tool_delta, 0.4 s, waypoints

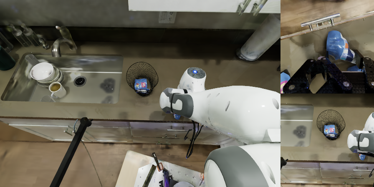R 206 803 317, -2 100 -6, -96 0 29, 55. Camera 813, 0 88 47, 100 0 0

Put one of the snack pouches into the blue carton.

R502499493500501500490
